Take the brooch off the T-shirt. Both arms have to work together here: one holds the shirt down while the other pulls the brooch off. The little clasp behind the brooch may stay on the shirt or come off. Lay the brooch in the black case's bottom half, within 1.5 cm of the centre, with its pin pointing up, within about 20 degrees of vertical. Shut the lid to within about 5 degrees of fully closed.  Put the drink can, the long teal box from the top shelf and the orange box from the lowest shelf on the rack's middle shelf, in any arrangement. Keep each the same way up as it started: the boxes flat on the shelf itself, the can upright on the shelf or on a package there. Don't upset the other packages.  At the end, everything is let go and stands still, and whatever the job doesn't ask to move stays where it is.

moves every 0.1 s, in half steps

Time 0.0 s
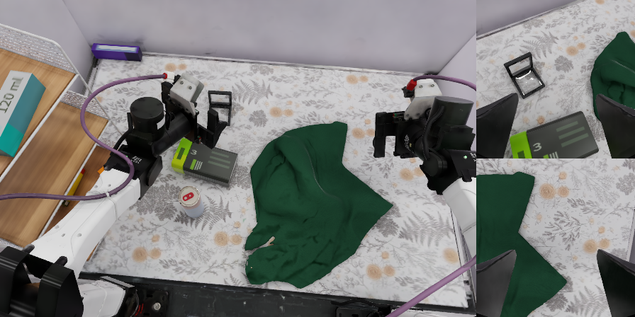C568 R595666332507570571599485505092 L485661347560528575579489440092

L493504470502494500494
L487506443504486502494
L481504421506482501495
L484476415514478499500
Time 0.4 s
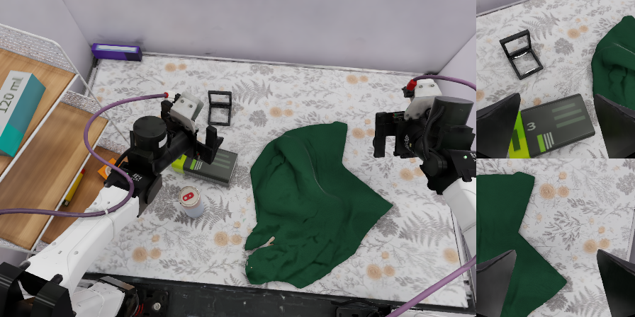C568 R595666332507570571599485505092 L483667337555533576582490444087

L483462419518476498500
L477474424514474499500
L475486424512472499500
L471494422508470499500
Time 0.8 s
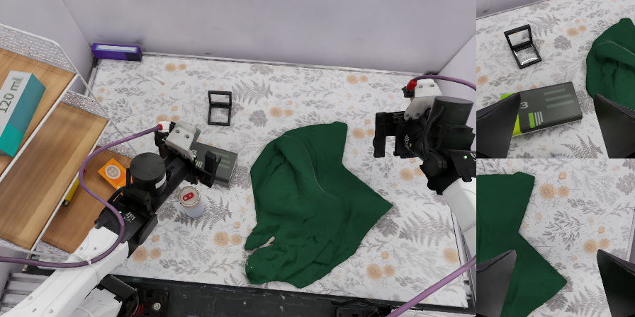C568 R595666332507570571599485505092 L481664324549527583587495451087

L469500422506468499500
L467500421506468499500
L463504421506466501500
L459510423504466502500
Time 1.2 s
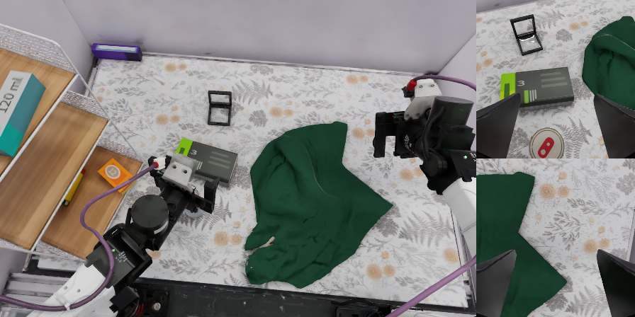C568 R595666332507570571599485505092 L480664309541523588591497458087

L457512423504464504500
L451516424502460504500
L451518424502460504500
L448536432502458504500
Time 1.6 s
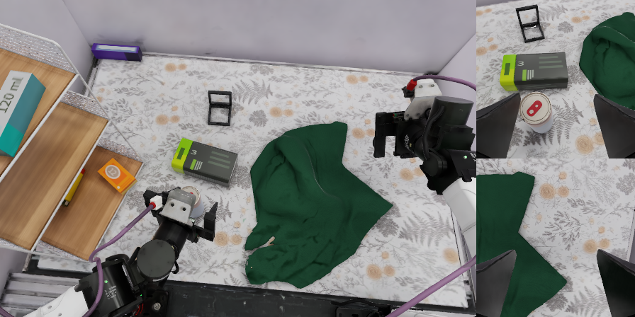C568 R595666332507570571599485505092 L479665295534521592594498466087

L445552441505454506500
L446558455507456505500
L454562476508460503500
L460560498510464501500
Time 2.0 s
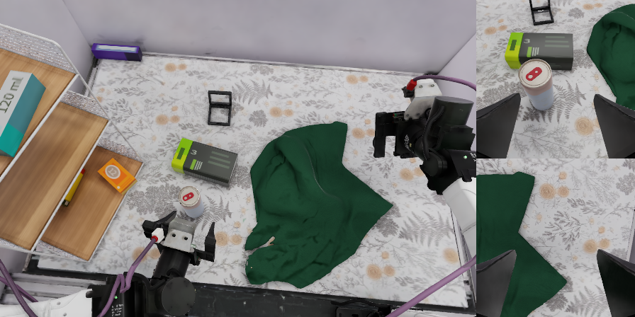C568 R595666332507570571599485505092 L476674286523521595597501477087

L467558509510470499500
L479534508508480495500
L493518507509486489500
L499510506507488487500
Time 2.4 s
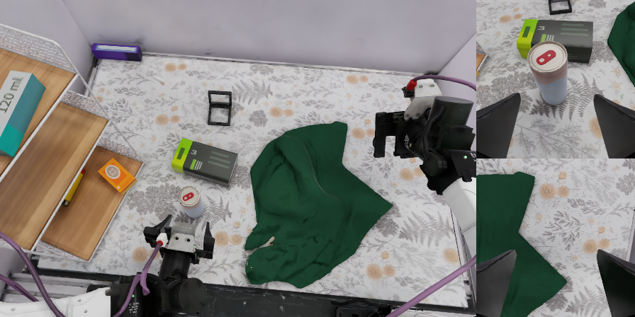C568 R595666332507570571599485505092 L473682287514520597599505485087

L501514506507490489500
L501514506507492493500
L499514506505492493500
L498510504505492493500
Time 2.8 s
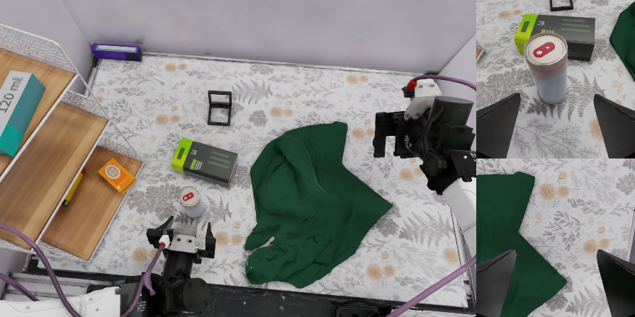C568 R595666332507570571599485505092 L473686288512519597599504487087

L499504506507492493500
L497508506506492495500
L494506505506494495500
L496498504506494495500
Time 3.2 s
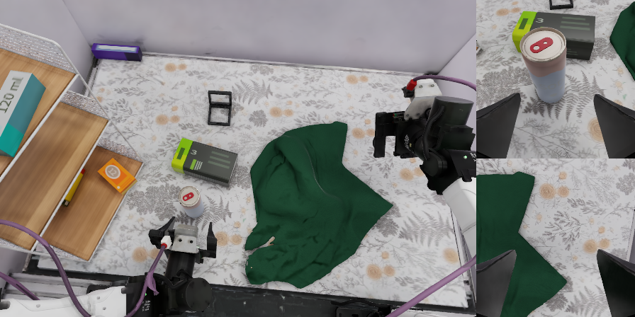C568 R595666332507570571599485505092 L474688288512518598599502488087

L494494505506494495500
L492492505506494499500
L492494503504494502500
L490494503504494502500
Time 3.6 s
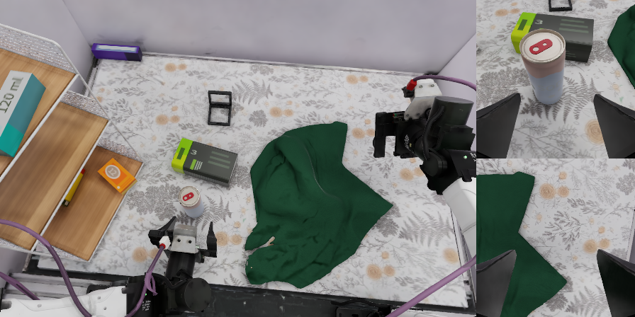C568 R595666332507570571599485505092 L474688288511517598599500489087

L490496503504494502500
L494496501
L496498500
hold
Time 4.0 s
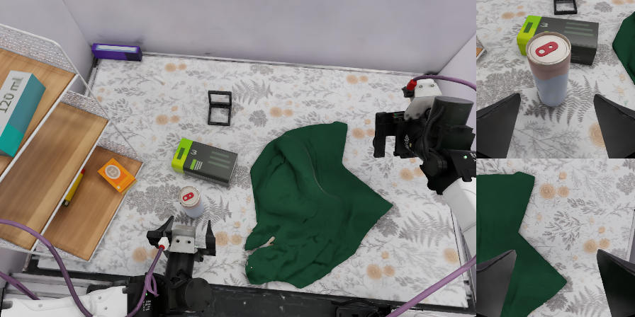C568 R595666332507570571599485505092 L473687289509515598600501491087

hold
hold
hold
L501528512498494500500
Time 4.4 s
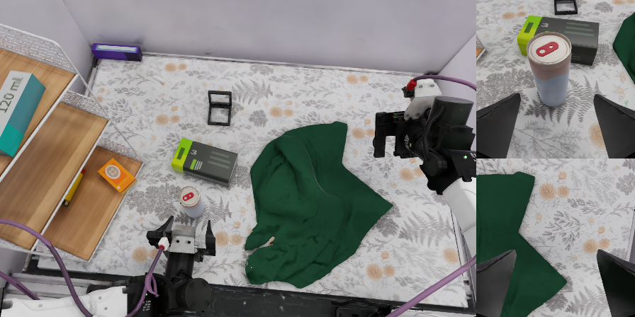C568 R595666332507570571599485505092 L473687289509515598600501491087

L498556524498486500500
L497572532498480498500
L496570541499476494500
L508540541502476482500
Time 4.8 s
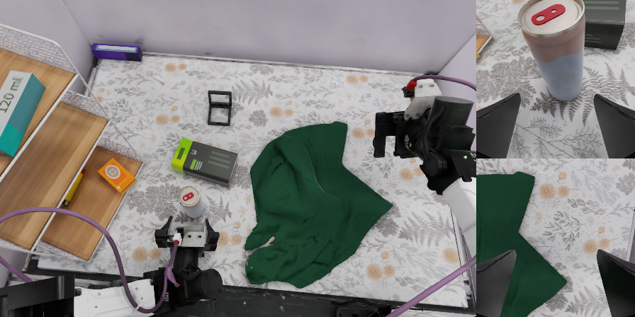C568 R595666332507570571599485505092 L470701292497518598599514500087

L518518543507478471500
L519510538508482473500
L523496532508486473500
L525488532508488475500
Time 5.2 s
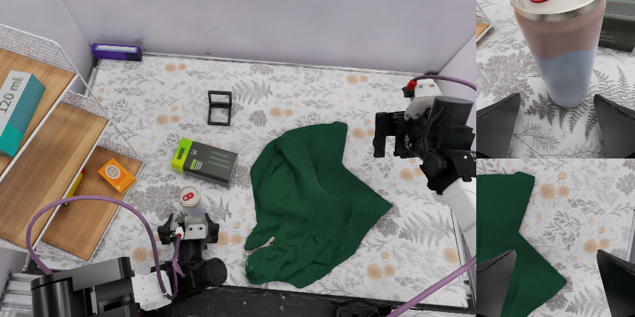C568 R595666332507570571599485505092 L469706296490518598599511508087

L523484530508488477500
L517492531507486483500
L513494529505488488500
L511494529505488488500
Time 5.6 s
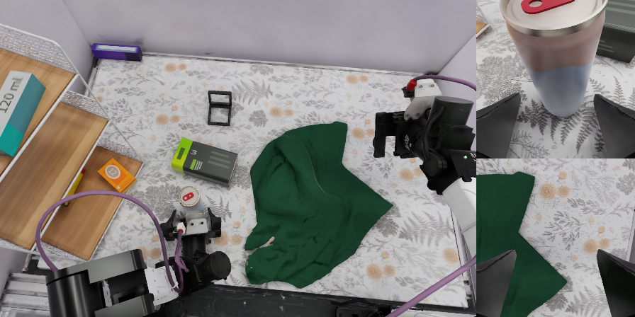C568 R595666332507570571599485505092 L470706299486517597599507513087

L509494529505488488500
L510494525505490490500
L512490521503492490500
L511488515503494490500
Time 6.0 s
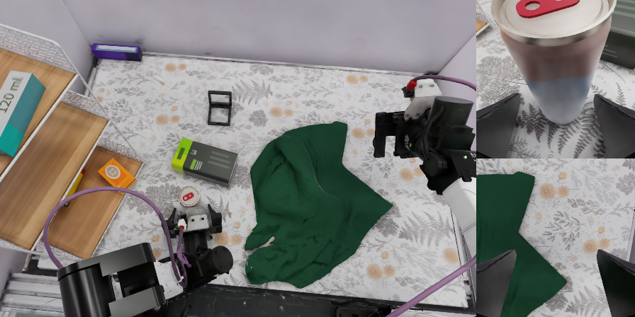C568 R595666332507570571599485505092 L470707301483517597598506516087

L509488513503496492500
L507488511503496494500
L507488511503496494500
L507490509503496494500
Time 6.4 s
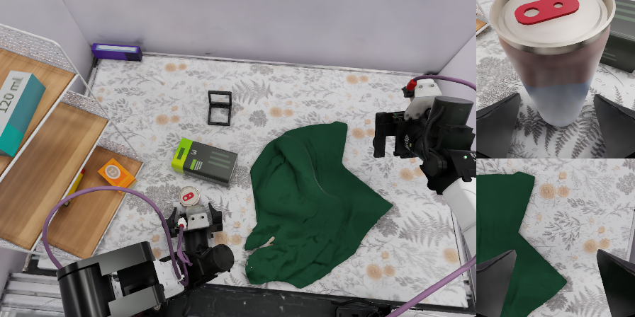C568 R595666332507570571599485505092 L471706302482517597598504518087

L507490507503498494500
L502494504
hold
hold
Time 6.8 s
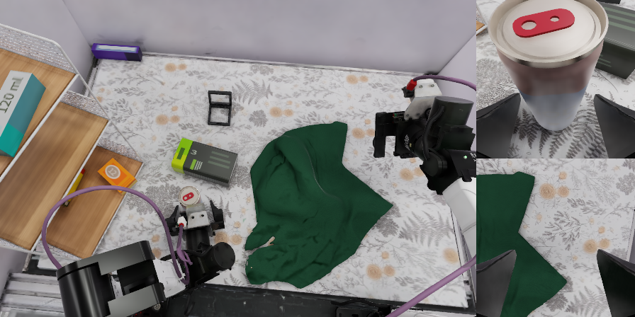C568 R595666332507570571599485505092 L472705303482516597598501519087

hold
hold
L498502498
L496502496
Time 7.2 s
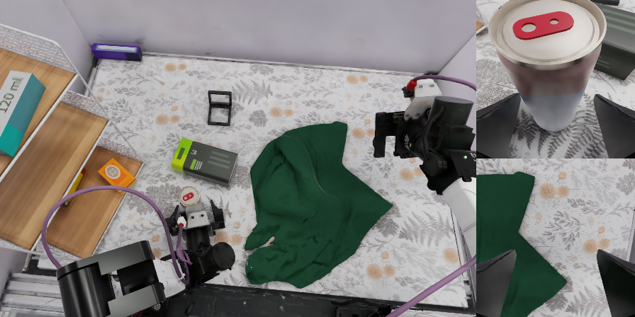C568 R595666332507570571599485505092 L472705303482516597598500519087

L496502496
L496502496
L498502496
L498504498
L498504498498500504460
L498502498498500502460
L498502498498500502460
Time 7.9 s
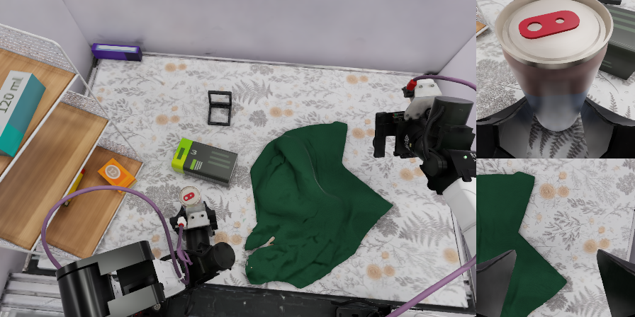C568 R595666332507570571599485505092 L471705303481516597598501519053

L500502498498502500460
L502502500500502500460
L502502500500502500460
L506456497
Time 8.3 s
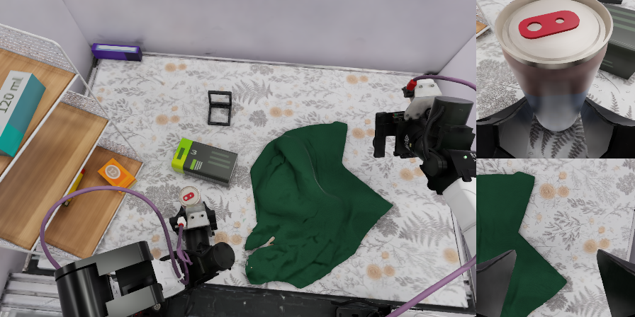C568 R595666332507570571599485505092 L471705302481516597598502519053

L508410495
L512366495500504500490
L518340498
L518346494498504504490
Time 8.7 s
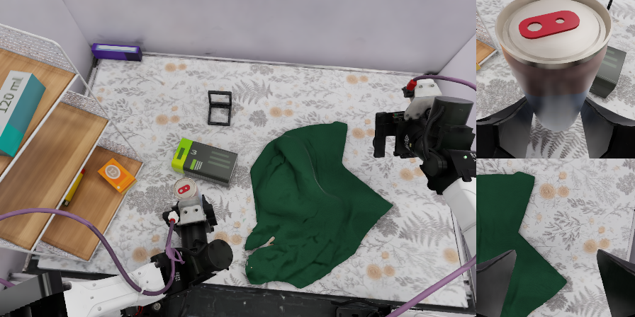C568 R595666332507570571599485505092 L473685302483515597598496518053

L507360491495506514490
L479372488493500517490
L455374488495494512490
L433398488497488510490
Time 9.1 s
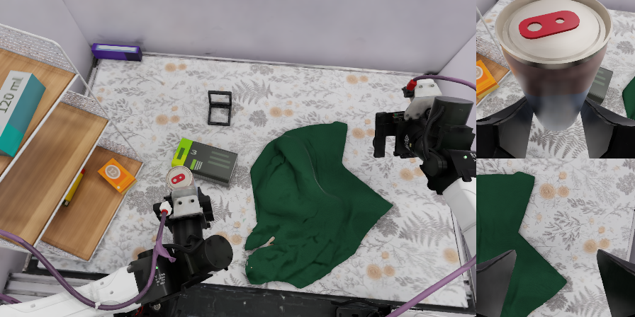C568 R595666332507570571599485505092 L471666301483516597599500517053

L419420489499482506490
L409440492501478506490
L431454496500480504490
L433446496504480500490
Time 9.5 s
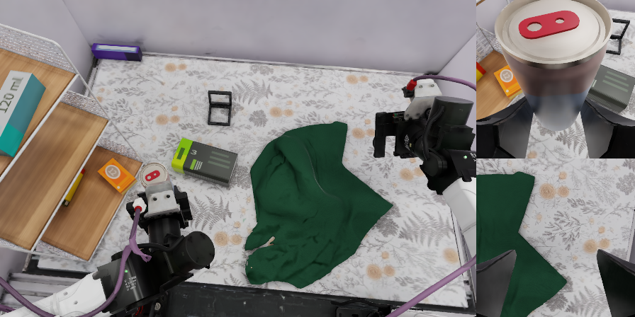C568 R595666332507570571599485505092 L459660299476518595597506523053

L431436496508480495490
L417428497509476493490
L434434498509480493490
L436432498510480495490
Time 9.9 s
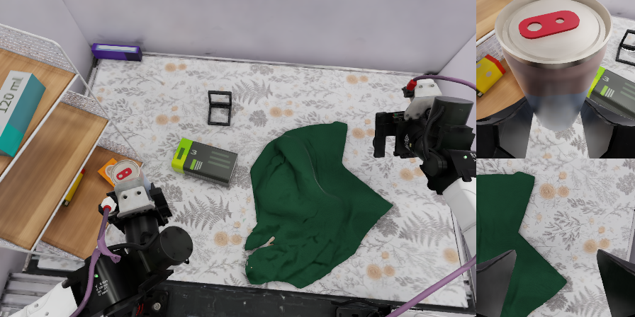C568 R595666332507570571599485505092 L448654298468517593595503532053

L436434498506482499490
L425432497506480499490
L438436497508484497490
L452438498508488497490
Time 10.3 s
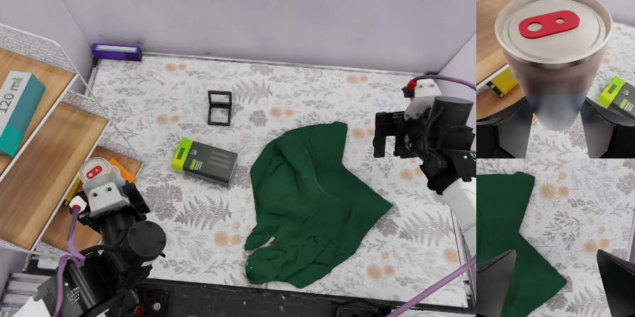C568 R595666332507570571599485505092 L438649297459516590591504541053

L466448501504492498490
L470448505506494495490
L476448506507494493490
L480450506509496491490
